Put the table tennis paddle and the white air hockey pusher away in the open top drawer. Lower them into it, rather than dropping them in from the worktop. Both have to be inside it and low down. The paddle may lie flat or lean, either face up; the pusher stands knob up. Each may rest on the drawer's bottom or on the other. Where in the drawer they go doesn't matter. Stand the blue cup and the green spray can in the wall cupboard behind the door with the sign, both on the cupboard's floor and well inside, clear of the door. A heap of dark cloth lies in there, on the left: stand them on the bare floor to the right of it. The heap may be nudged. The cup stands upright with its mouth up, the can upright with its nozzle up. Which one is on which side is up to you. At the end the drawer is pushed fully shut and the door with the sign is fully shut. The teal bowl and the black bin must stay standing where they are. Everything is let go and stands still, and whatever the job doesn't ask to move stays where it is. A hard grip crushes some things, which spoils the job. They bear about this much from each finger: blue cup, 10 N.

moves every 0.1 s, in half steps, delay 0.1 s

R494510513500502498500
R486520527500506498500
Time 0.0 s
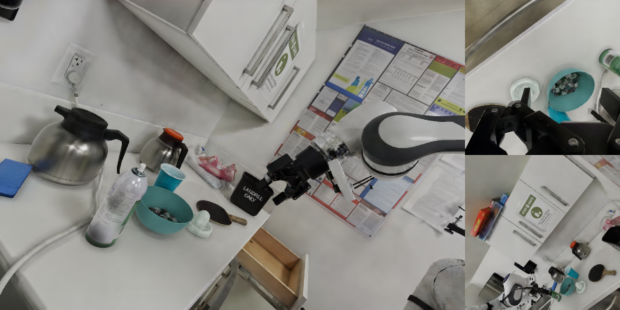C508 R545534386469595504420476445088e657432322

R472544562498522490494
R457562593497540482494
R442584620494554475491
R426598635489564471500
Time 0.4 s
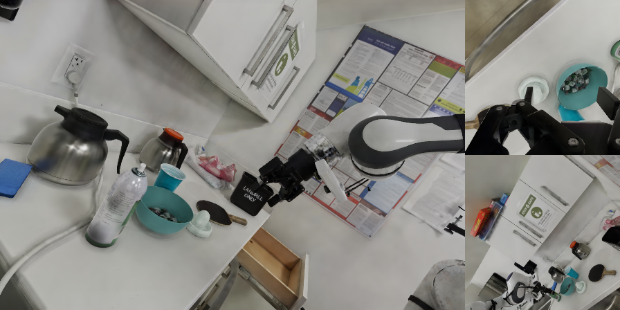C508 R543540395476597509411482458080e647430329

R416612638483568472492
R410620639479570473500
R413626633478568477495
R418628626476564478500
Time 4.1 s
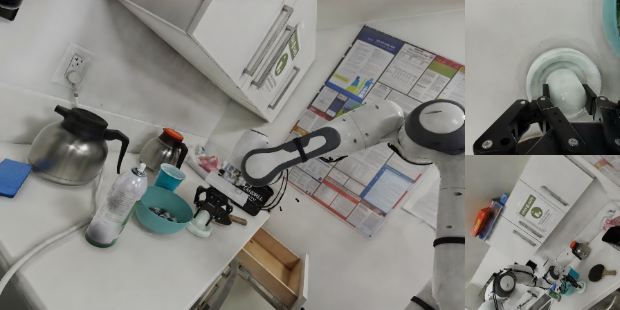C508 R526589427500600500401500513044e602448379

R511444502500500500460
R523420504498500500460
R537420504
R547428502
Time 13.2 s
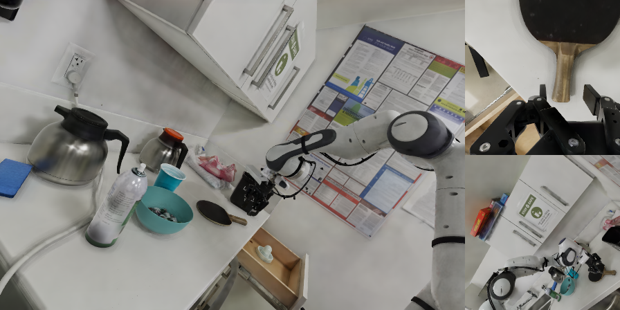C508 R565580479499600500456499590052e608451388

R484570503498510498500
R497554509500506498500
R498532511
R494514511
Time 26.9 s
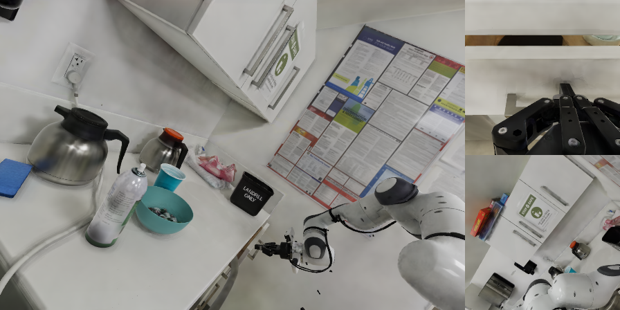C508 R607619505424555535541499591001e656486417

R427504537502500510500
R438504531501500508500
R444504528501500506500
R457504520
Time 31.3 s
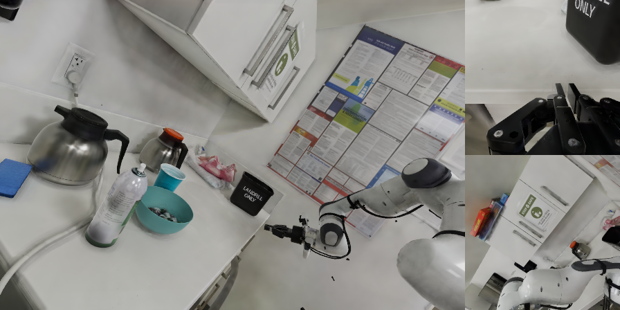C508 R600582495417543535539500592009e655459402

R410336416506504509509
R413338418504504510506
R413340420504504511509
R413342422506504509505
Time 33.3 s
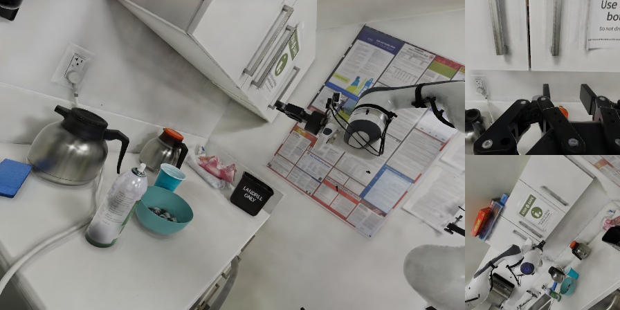C508 R524466454408509537537499593044e628430327

R424440542498508502500
R441468549498508500500
R466496549496506499500
R481510540497506496500
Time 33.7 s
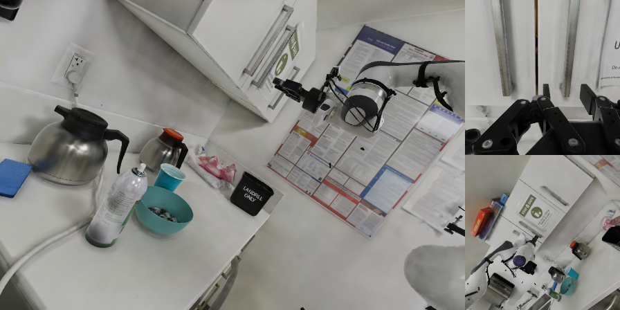C508 R515455456408507538538499592044e627429331

R489516532497506496500
R494518525497506496500
R495516519499506496500
R495516517499506494500
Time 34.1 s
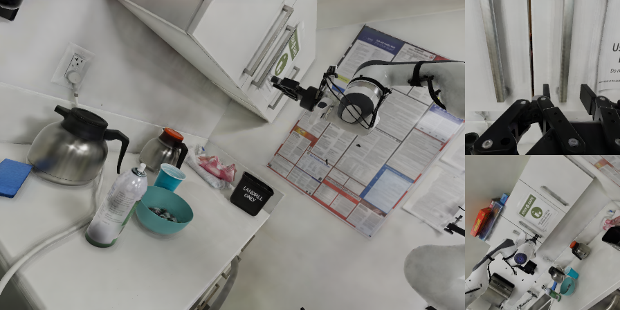C508 R514455458408507539539501592044e627429334

R496514515499504496500
R498508513
R502504510
R503502508
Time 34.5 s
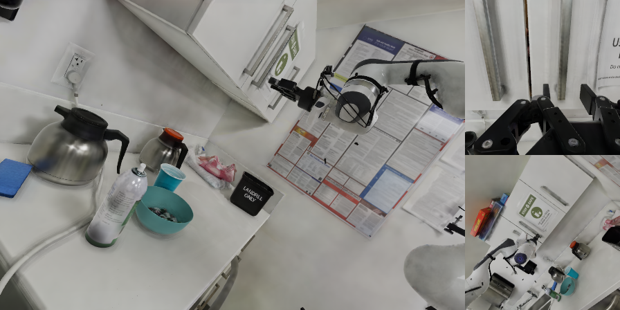C508 R513457460409509540540501591044e627429336

hold
hold
hold
hold
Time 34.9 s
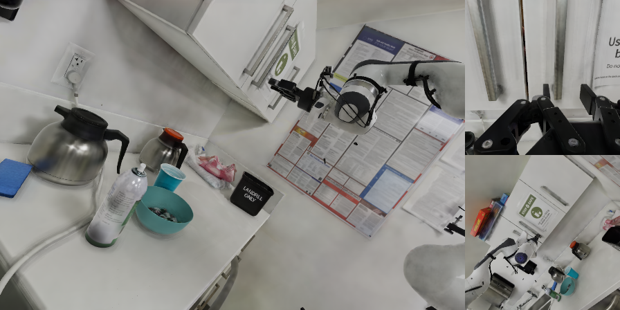C508 R513457461409509540541501591044e627429336

hold
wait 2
R488500502
R475500508
R454500518
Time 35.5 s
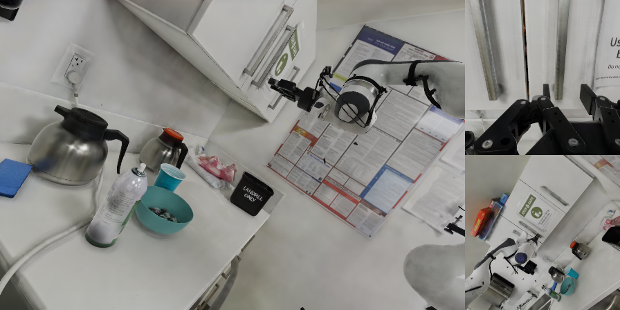C508 R513457460409509540540500591044e626429338

R438500529
R441500533
R447500534
R466502528498500502492
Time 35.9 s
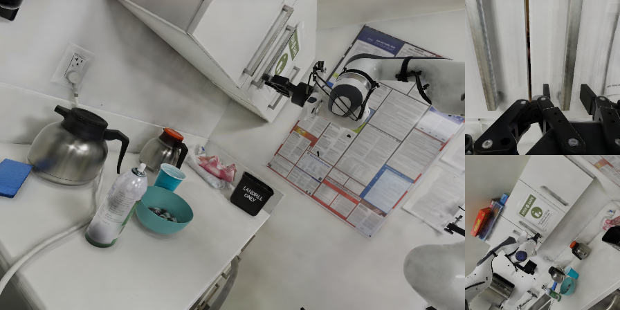C508 R505457462409509540540499591044e626429344

R479502520498500502492
R488502512500500500487
R491502506500500500492
R492502499500500500486
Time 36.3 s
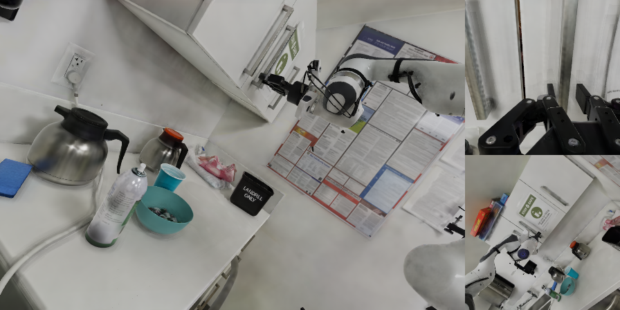C508 R504457465409509540540500591028e626429348

R492502499500500500492
R494502499500500500476
R496502501500500500481
R510502498500500500485
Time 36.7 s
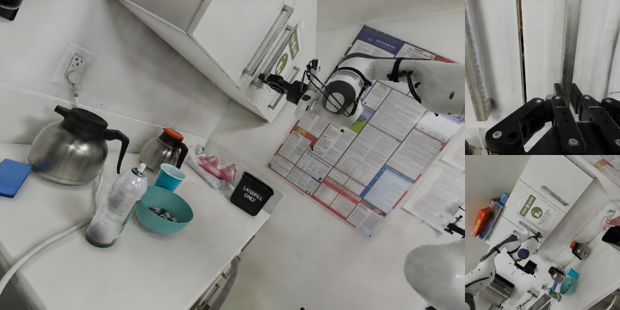C508 R503457464409509540540499592014e626429349

R527502491500498500487
R554502485500494500487
R583502477500490500487
R622502475498488500490
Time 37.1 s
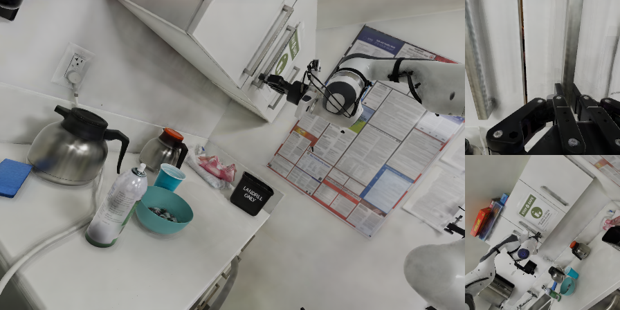C508 R504457464408508538538499593014e626429346

R650502474498488500490
R672502483496490499490
R683502491496490499490
R688502506494492499490
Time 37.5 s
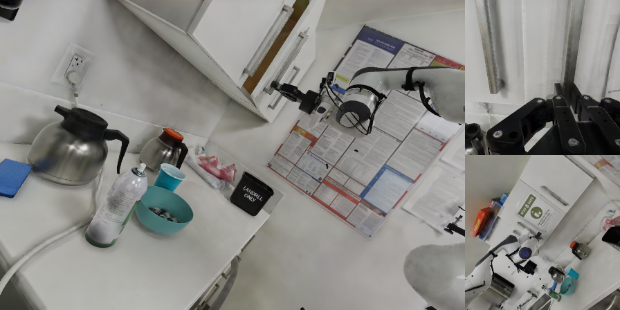C508 R521457461404508528528497596015e629429338

R688502518494492501490
R682502533494492501490
R674502545494492503490
R659502554492492503490
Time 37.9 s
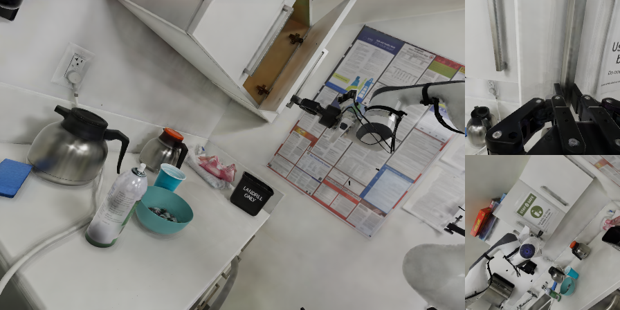C508 R544457464403509521521497598017e632428336

R642502561492492503490
R615502555492490503490
R592502551494488503490
R565502537494490503490
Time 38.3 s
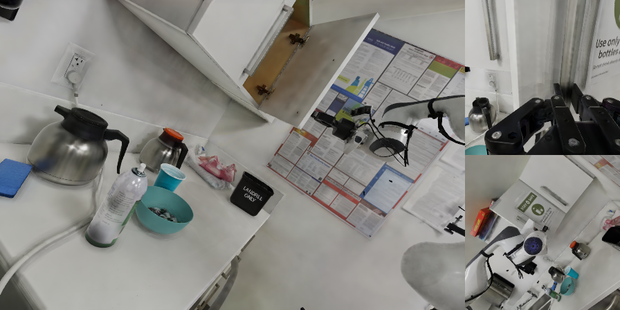C508 R562457472402509518518497598018e635428342

R549502528494492501490
R536502520494494501515
R529502515494494501515
R524502512494496501515
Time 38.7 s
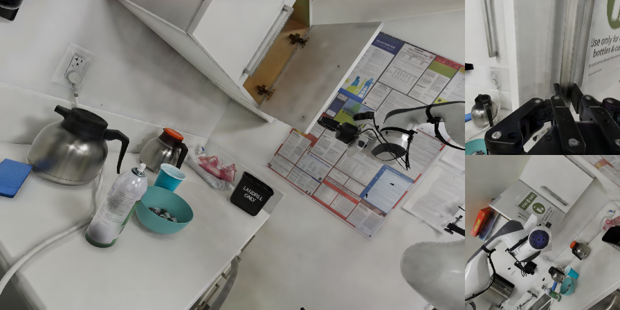C508 R567457477402509516515497599026e637428348

R519500505494494501506
R535496494494494503500
R554492483494494503500
R595490471494494503500
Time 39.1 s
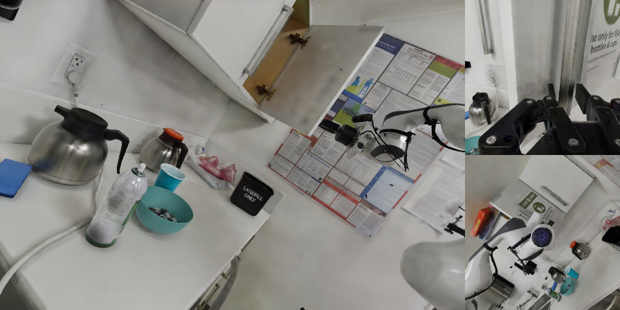C508 R570458479402510516516498599032e638428351

R627490462494496501500
R619494435
R594496409496498499500
R535500374495500497500
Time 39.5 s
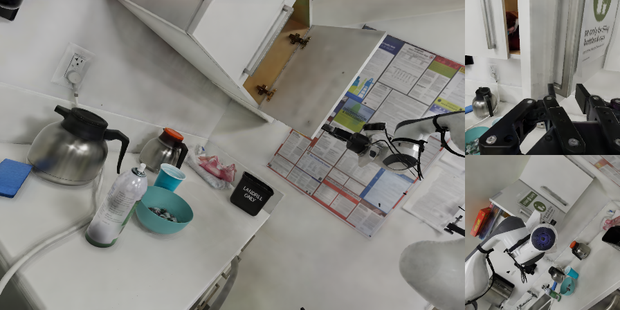C508 R587459477402511516516498599032e639428348

R490504349495502495500
R469504353495502495500
R469506369495502497500
R482506408496504499500
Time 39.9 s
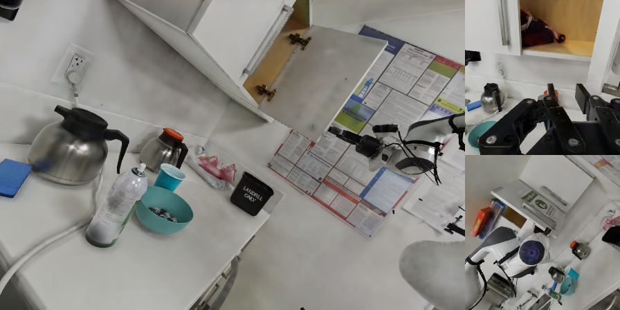C508 R585459462402513516516497599032e637428336

R494508440494504499500
R499506462492504501500
R501504473492502503500
R500502478492502503500
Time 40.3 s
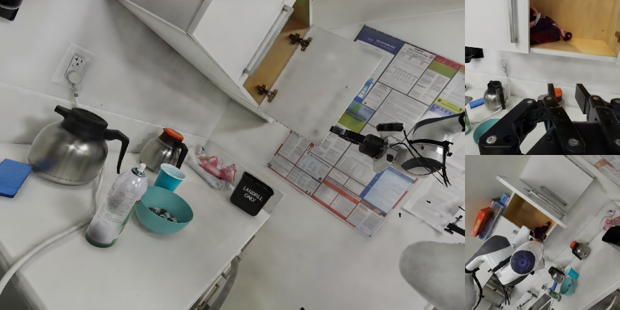C508 R584460457403515517517496599032e635429329

R501498480492502503500
R501496480494502503500
R501492484
R502492489
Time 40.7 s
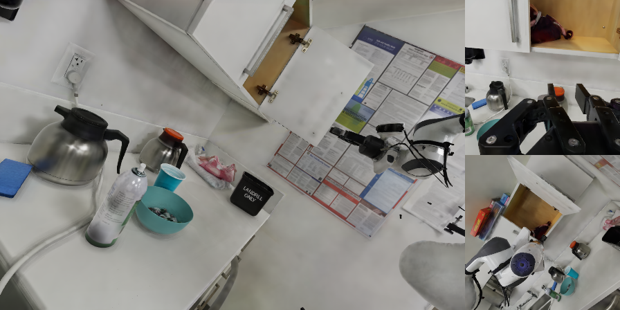C508 R584461455403515517517499599032e635429327

R503494495
R504496499
R503498504
R501500504
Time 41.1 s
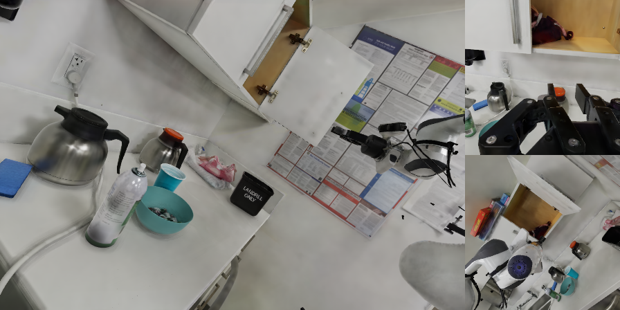C508 R584460454403514518518500598032e634429325

hold
hold
hold
hold
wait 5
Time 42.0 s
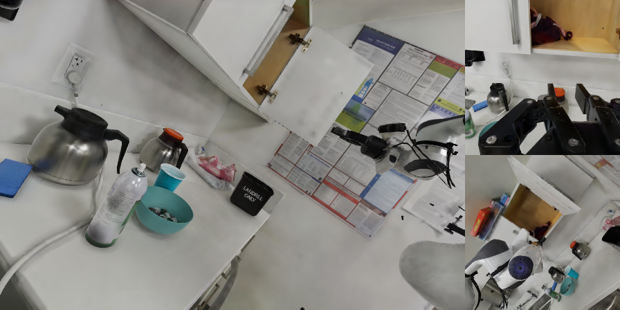C508 R584460455403514518518500598032e635429325

hold
R500496502
hold
hold
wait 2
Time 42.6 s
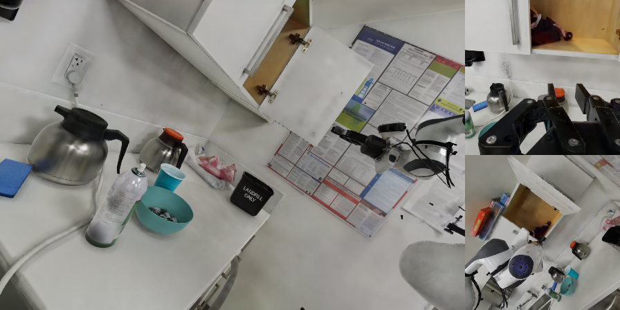C508 R584460455403514518518500598032e635429326

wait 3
R487512486
R475526474
R448556444500496500508
R425582418500496500508
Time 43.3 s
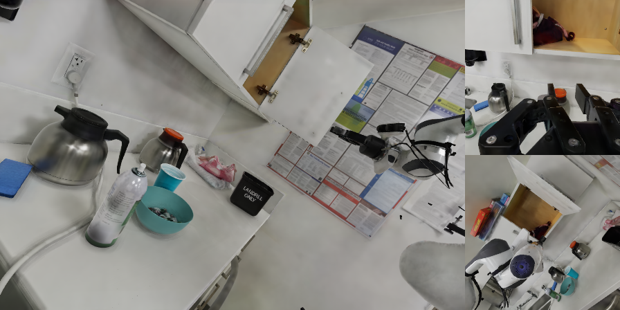C508 R582462453402513515515500599035e635429325

R405604395500492498512
R394616382499490496507
R394622378501486496511
R396624378501484494507
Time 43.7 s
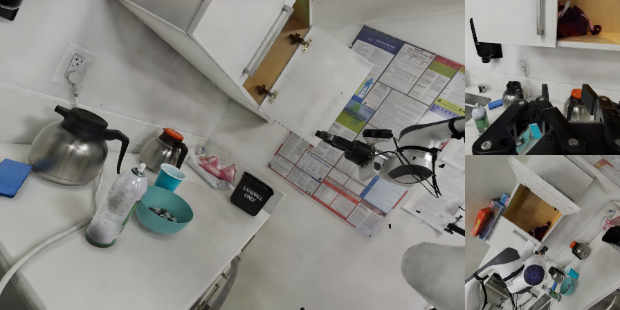C508 R566476438401511504504501600049e635430321

R400626381503482493511
R401626385503482493507
R401626387503482493510
R400630389501484494506
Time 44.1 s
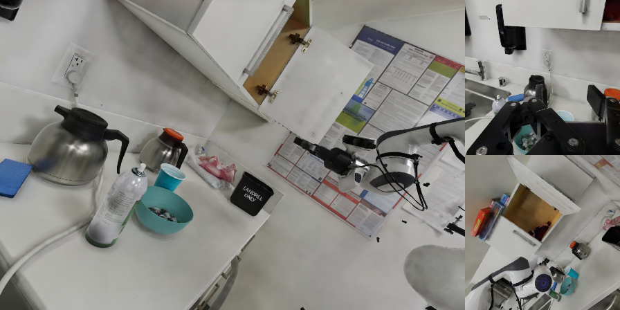C508 R549493419401512491491500600062e635430320

R398632394501486494511
R397636396501490494507
R397636396501496494511
R399638396501500494506
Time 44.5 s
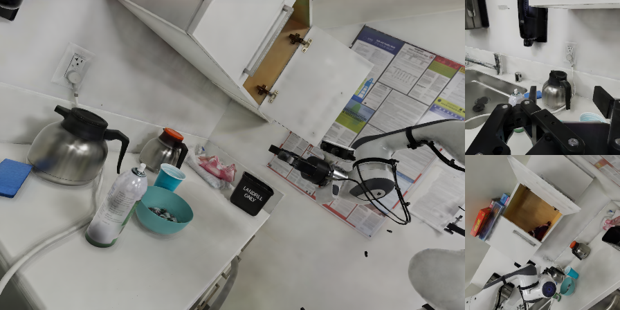C508 R532509402402511482482500598075e634430325

R401640395501504494511
R401642395501508492507
R401646399501510492506
R400650404501510492500
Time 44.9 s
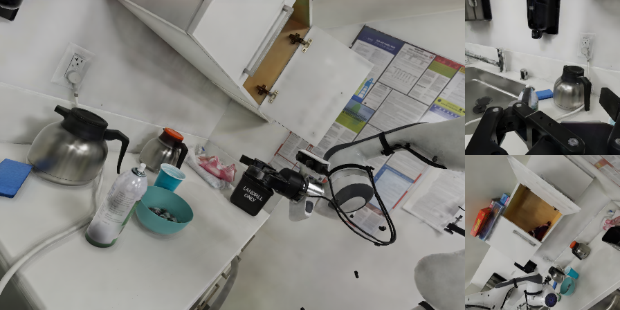C508 R516526385402510484484500599087e629429336

R398654412500508490500
R391660421500506490500
R387668434499502492500
R385678443499500492500
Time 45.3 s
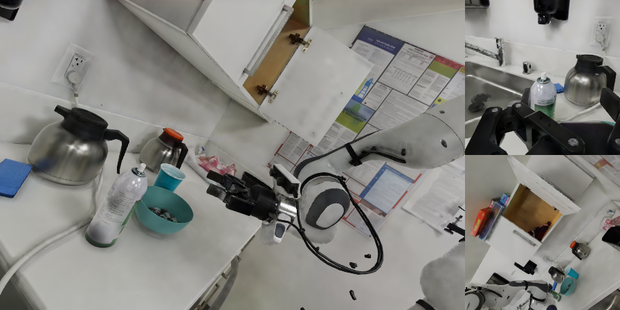C508 R501543371401510487486498599088e618434356

R396674459497500492500
R406668474498502490500
R429640486498502490500
R445610489500500490500
